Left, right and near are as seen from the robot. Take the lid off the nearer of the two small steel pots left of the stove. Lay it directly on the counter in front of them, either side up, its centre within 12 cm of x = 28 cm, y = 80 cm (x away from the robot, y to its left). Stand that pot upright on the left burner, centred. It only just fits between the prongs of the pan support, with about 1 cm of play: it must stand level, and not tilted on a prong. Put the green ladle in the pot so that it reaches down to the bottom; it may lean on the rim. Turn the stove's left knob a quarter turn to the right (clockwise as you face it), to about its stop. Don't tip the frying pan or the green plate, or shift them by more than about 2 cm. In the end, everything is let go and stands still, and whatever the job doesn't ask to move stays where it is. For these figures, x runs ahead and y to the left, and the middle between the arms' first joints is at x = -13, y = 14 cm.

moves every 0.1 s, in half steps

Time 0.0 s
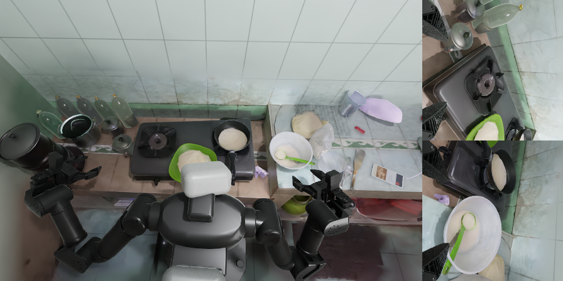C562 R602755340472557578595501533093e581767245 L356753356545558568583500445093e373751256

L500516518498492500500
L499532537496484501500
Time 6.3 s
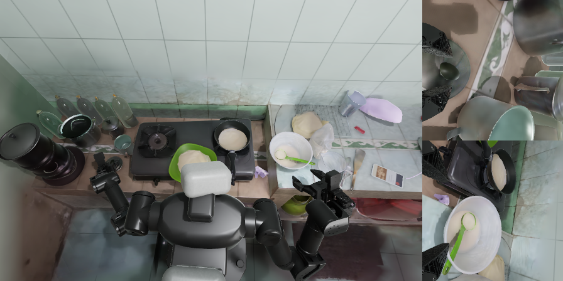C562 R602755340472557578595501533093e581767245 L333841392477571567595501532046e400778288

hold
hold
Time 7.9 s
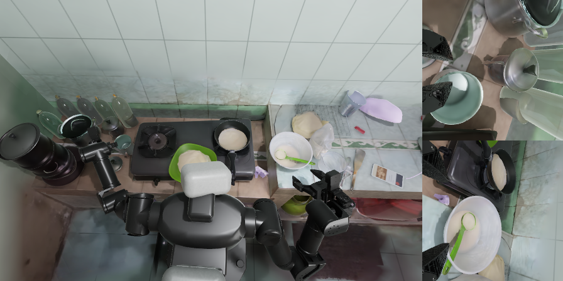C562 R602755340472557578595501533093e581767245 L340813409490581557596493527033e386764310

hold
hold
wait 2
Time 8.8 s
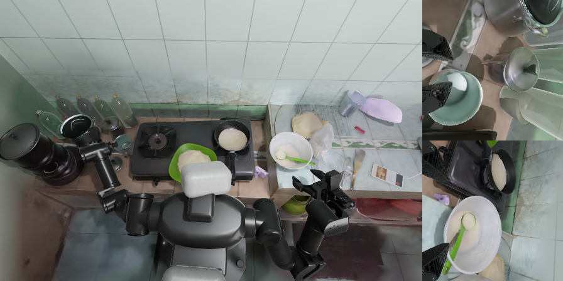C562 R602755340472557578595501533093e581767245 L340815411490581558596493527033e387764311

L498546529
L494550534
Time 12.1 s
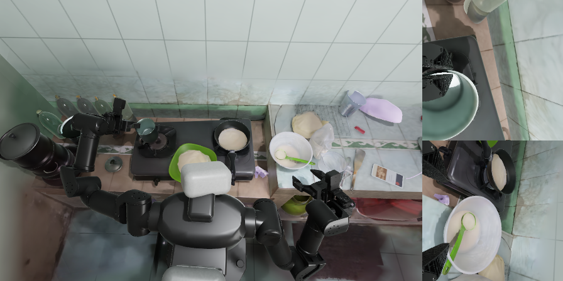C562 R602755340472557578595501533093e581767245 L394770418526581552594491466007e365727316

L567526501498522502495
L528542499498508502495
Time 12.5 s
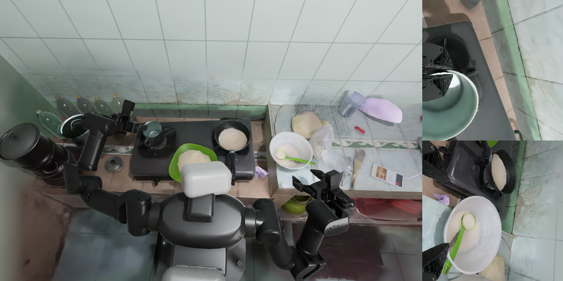C562 R602755340472557578595501533093e581767245 L403775419530582549590493457007e366728318

hold
hold
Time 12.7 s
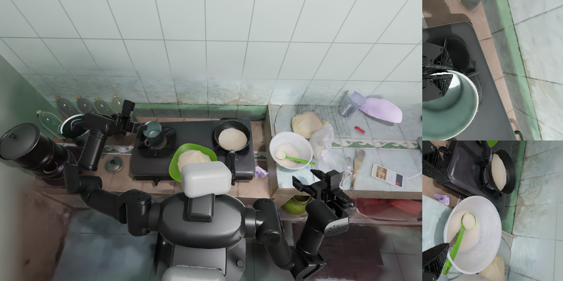C562 R602755340472557578595501533093e581767245 L402775419530582549590493457007e366728318

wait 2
L502512500499500494495
L504526501498500490495
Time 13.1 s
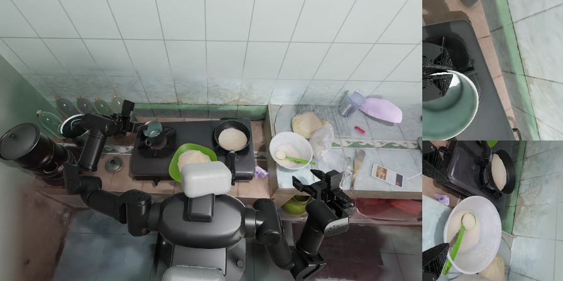C562 R602755340472557578595501533093e581767245 L403776419533581549589490456007e366728317

L498536498
L497536496
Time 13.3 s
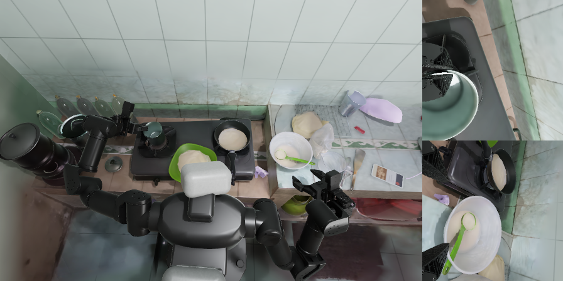C562 R602755340472557578595501533093e581767245 L403779419534581548589489457007e366729316

L499532496
L499532496e495492493
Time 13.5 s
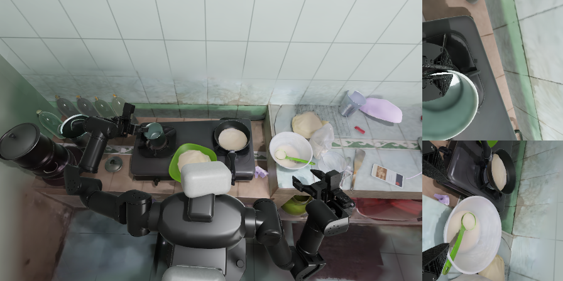C562 R602755340472557578595501533093e581767245 L403782419534581548589488456007e365729316

L499520496e495490497
L493510497
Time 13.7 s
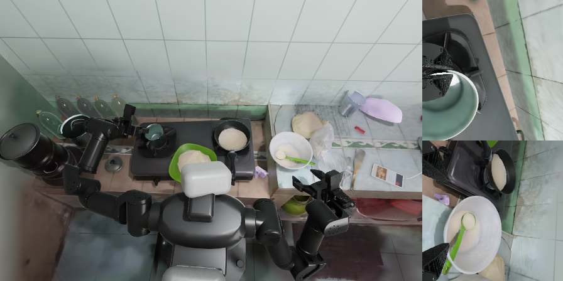C562 R602755340472557578595501533093e581767245 L403784419534581548589488456007e365728315

hold
hold
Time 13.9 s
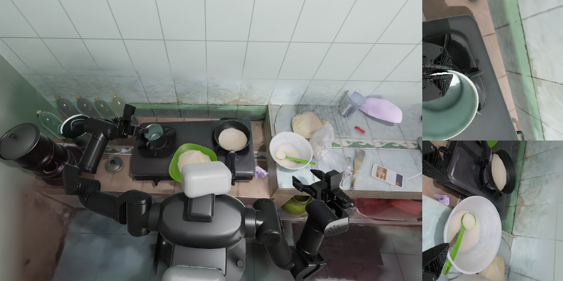C562 R602755340472557578595501533093e581767245 L403784419534581548589489457007e365728315

hold
hold
L500500500500500500523
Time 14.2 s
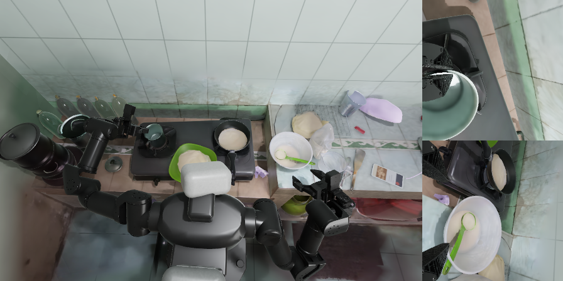C562 R602755340472557578595501533093e581767245 L403784419534581548589489457008e365728315

L500500500500500500523
L500500500500500500519
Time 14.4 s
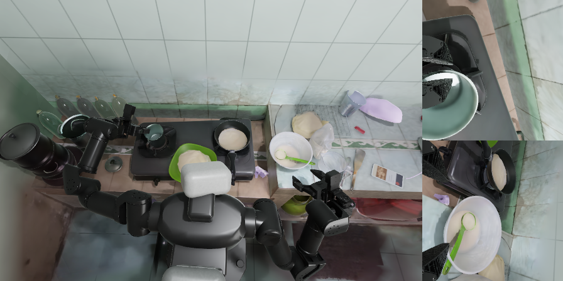C562 R602755340472557578595501533093e581767245 L403784419534581548589489457024e365728315

L500500500500500500507
hold
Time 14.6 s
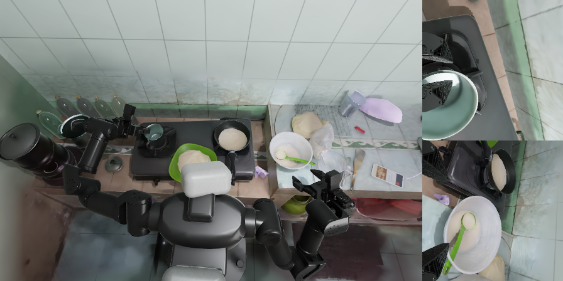C562 R602755340472557578595501533093e581767245 L403784419534581548589489457028e365728315

hold
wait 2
L494482489
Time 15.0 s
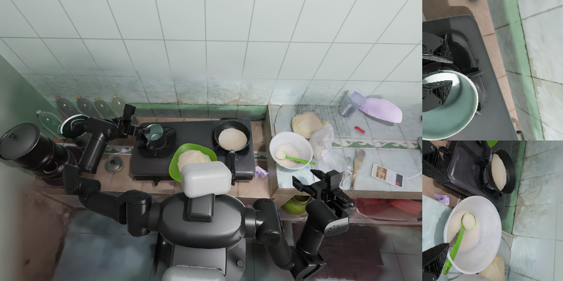C562 R602755340472557578595501533093e581767245 L403783418534581548589488456028e364728315

L486462478
L468432461500498502509
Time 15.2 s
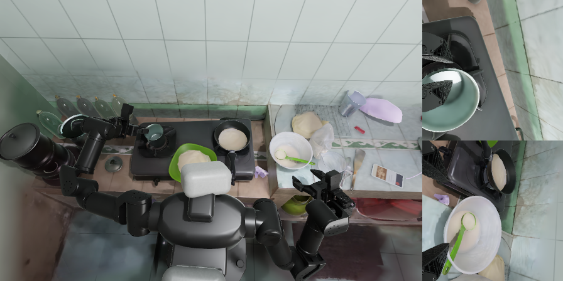C562 R602755340472557578595501533093e581767245 L402780417534581548589488456028e364726314

L459414449500498502509
L460444443509496502509
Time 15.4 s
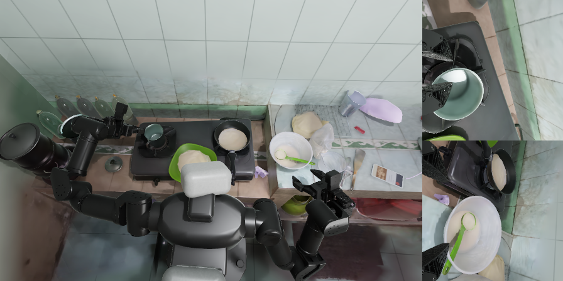C562 R602755340472557578595501533093e581767245 L399769411535579550589487457035e359717307

L491486443511496502500
L501524422507496507500
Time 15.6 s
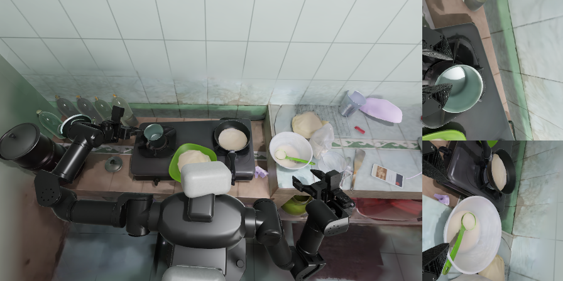C562 R602755340472557578595501533093e581767245 L400766407535575555590489457038e357702296

L496528425505494505500
L491542394511488502500
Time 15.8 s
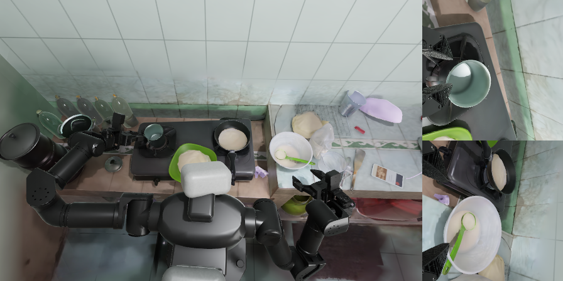C562 R602755340472557578595501533093e581767245 L400768400533573560591492459038e358689288

L509542378520488498500
L519554356520486496500
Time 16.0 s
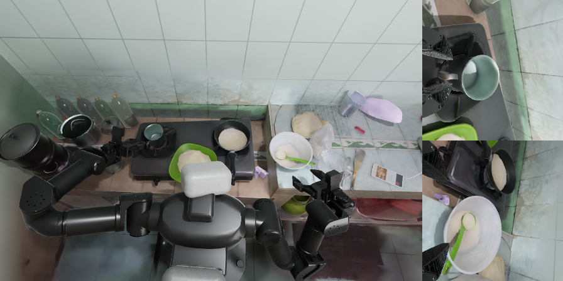C562 R602755340472557578595501533093e581767245 L401772388530567568593496462038e360681277

L523552357521486494500
L525550359521486492500
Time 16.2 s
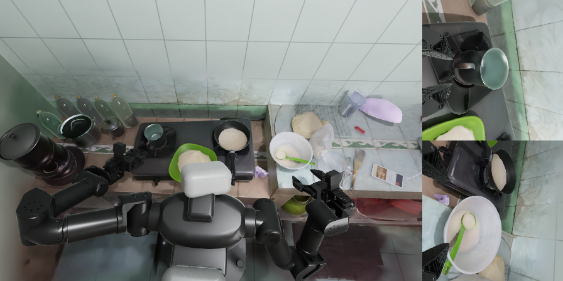C562 R602755340472557578595501533093e581767245 L404775375529559576594499465038e362679269

L524550363521484492500
L523554365523482491500
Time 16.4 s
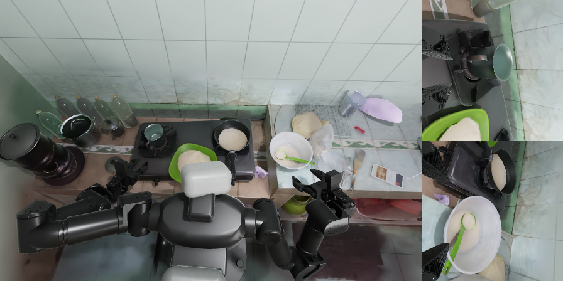C562 R602755340472557578595501533093e581767245 L405778366527552581595502468038e363680265

L523560367522482490500e470578512
L519582378518482490500e458626547
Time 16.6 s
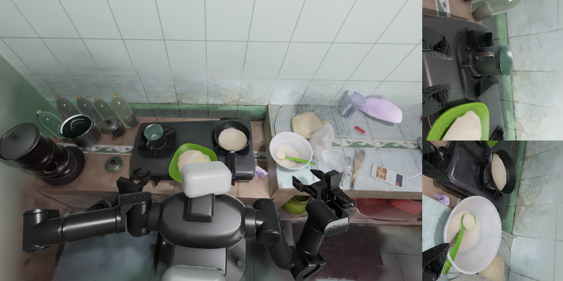C562 R602755340472557578595501533093e581767245 L408781354523541589597503474038e360688265

L516598395515484493500
L516570434509492494500
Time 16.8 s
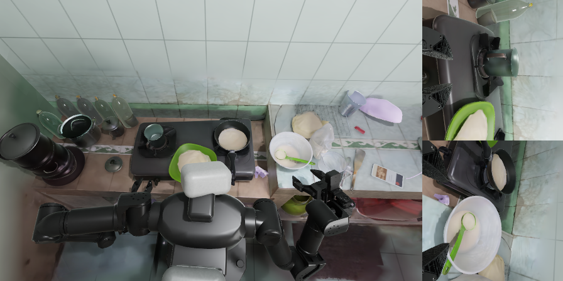C562 R602755340472557578595501533093e581767245 L409791342517533593598502481038e355706275

L517586460503494495500
L509610472508486498500
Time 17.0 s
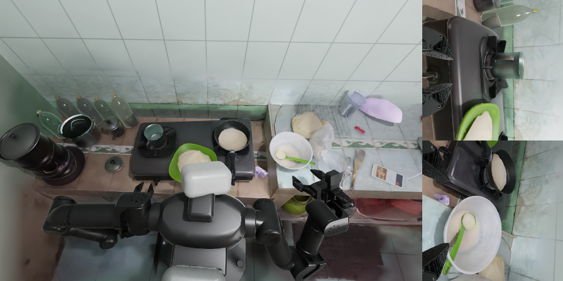C562 R602755340472557578595501533093e581767245 L409796340513531594599501486038e355714281

L521628482506492499500e550678623
L522636488506492497500e558662536
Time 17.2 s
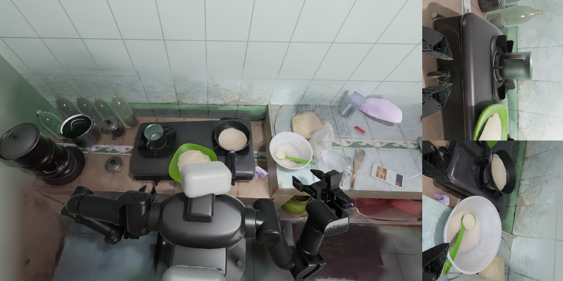C562 R602755340472557578595501533093e581767245 L411809339511528595599502488038e360732295

L514610489506490497500e546624483
L502578489504488499500e535584469
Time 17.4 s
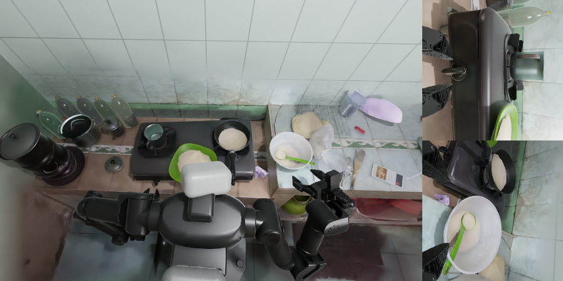C562 R602755340472557578595501533093e581767245 L412818338509527596600501490038e363742295

L498536492502494500500
L497510496
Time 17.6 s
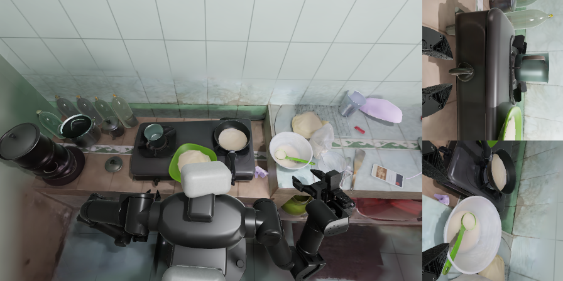C562 R602755340472557578595501533093e581767245 L412822338507526596600501493038e365747292

L498502498
hold
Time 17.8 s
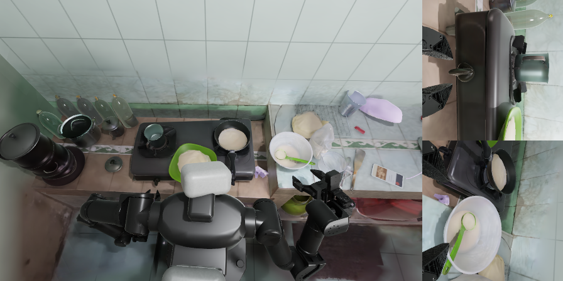C562 R602755340472557578595501533093e581768245 L412822338507525596600501493038e366747292

hold
R509504502505508505494
R515506505512516510494
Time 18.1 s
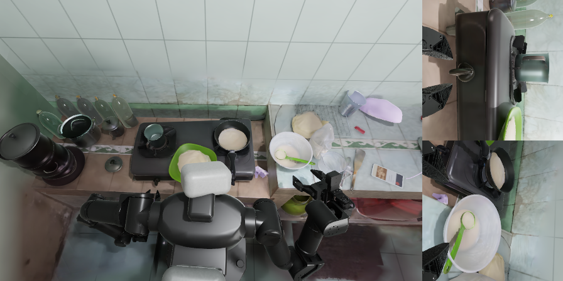C562 R603755340474554580596503529091e578769246 L412822338507526596600501493038e366747292

R526512509521528516484
R535514512528538519487e404548519
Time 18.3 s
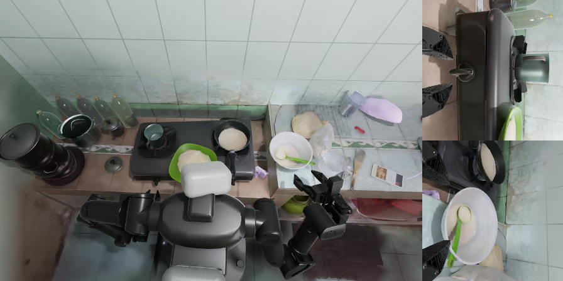C562 R605756341478549585597505522086e573773247 L412822338507526596600501493038e366747292

R537516511531542523479e390548532
R540516506531544524485
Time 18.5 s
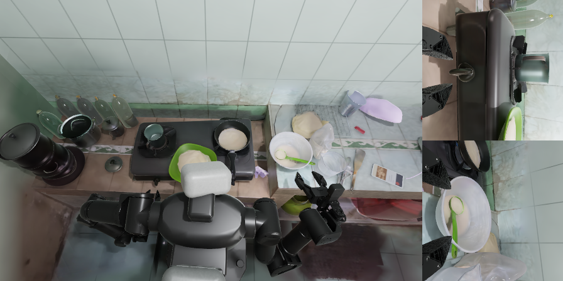C562 R609758342489538592599511508074e562778250 L412822338507526596600501493038e366747292

R539516513530540529480
R538516509526538530486e466418323
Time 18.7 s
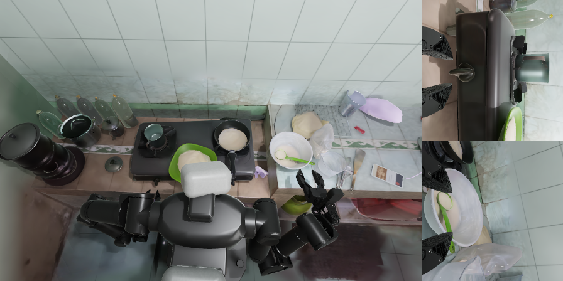C562 R612759345498525597598519497060e553779248 L412822338507526596600501493038e366747292

R545524499514534548487
R547530493506532572493e538458432
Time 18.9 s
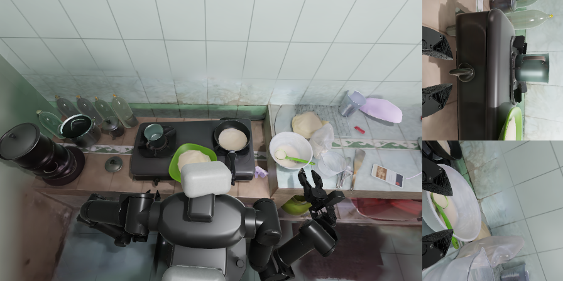C562 R616761345504522598593534489053e553776241 L412822338507526596600501493038e366747292

R546520497504522571492e561476476
R542524498498514572495e572490512
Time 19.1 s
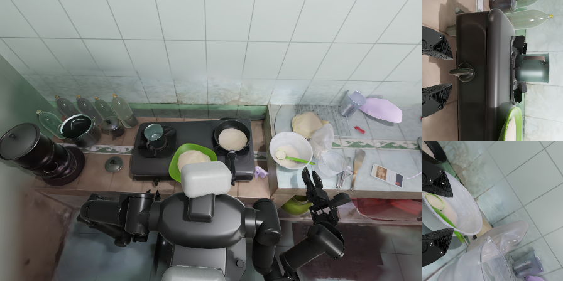C562 R618763346505522597585550485050e557774238 L412822338507526596600501493038e366747292

R541520500499512569493e566502536
R540508506504510560495
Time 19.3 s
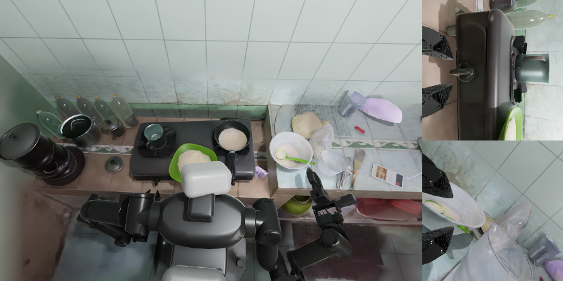C562 R623765346503524597565573480046e565774242 L412822338507526596600501493038e366747292

R534512508502508555493
R528516507500508551495e537466460
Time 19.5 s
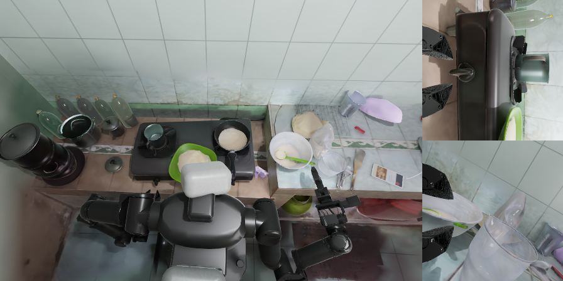C562 R626765347502522598549585480042e569772242 L412822338506526596600501493038e366747292

R517518505497506539495e525464450
R506526499495502525500
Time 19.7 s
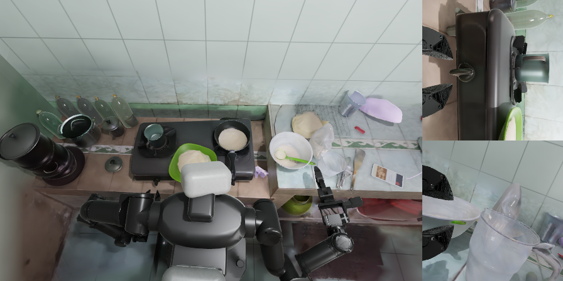C562 R628767347501523597538590478039e571769238 L412822338506526596600501493038e366747292

R502512500498500513500
R502506500
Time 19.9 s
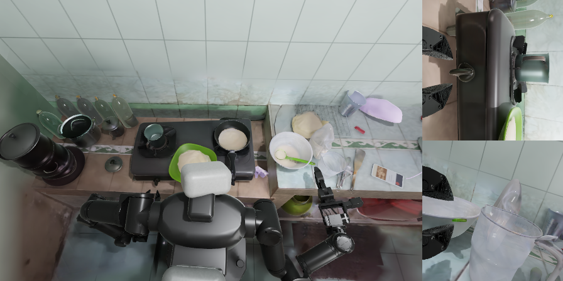C562 R628768347500523597535591478038e572768237 L412822338506526596600501493038e366747292

hold
hold
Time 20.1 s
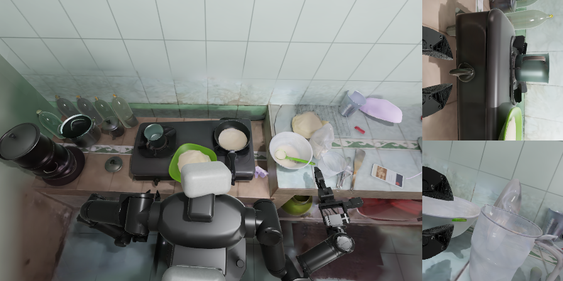C562 R628768347500523597534591478038e572768237 L412822338506526596600501493038e366747292

hold
R499508516
R498518533
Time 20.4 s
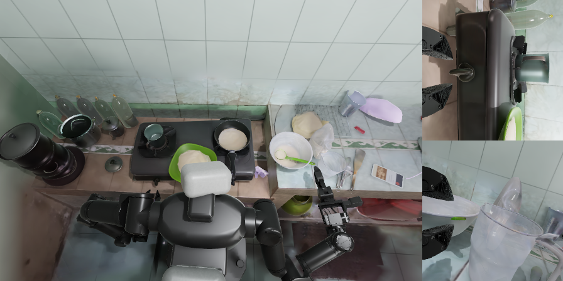C562 R629769348500524597535591477038e572768237 L412822338506526596600501493038e366747292

R497522547500498500495
R498522551502498500495
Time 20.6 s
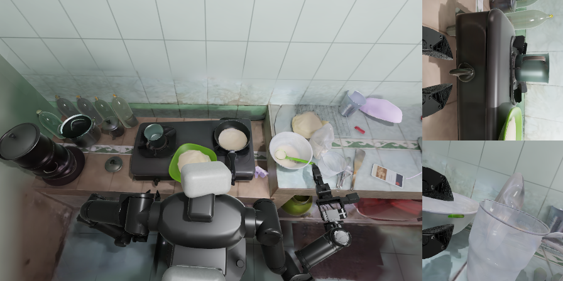C562 R628772353500524597535591477036e573770241 L412822338506526596600501493038e366747292

R499518545502498500495e510504518
R497514537e510500510
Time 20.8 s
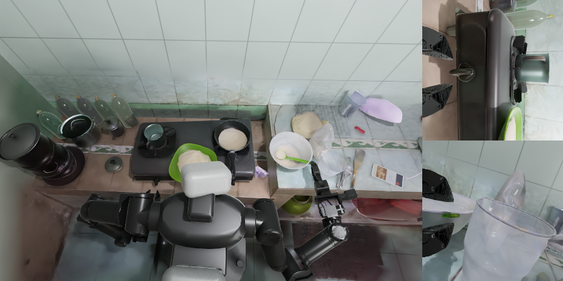C562 R629773357499523597535591478034e574771243 L412822338506526596600501493038e366747292

R496510519498498500466
R497504507500500500467
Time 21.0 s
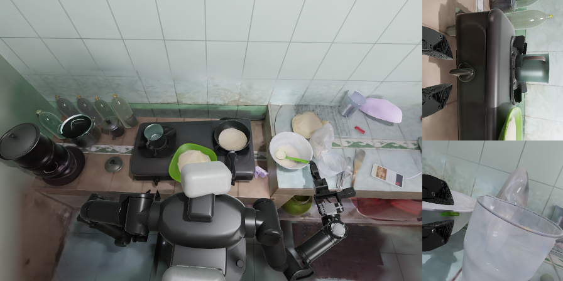C562 R628775359499524597535591478017e574771243 L412822338506526596600501493038e366747292

R502498502500500500477
R500498502500500500489
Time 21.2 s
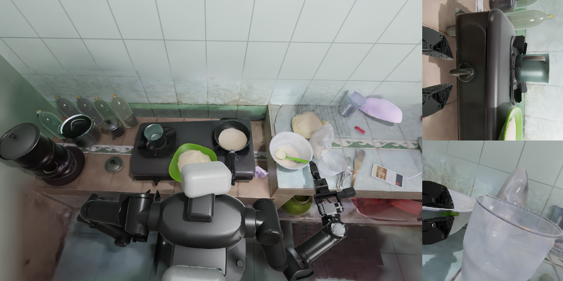C562 R628775359499524597535591478011e575771244 L412822338506526596600501493038e366747292

R500498500500500500489
R498500500502500500489
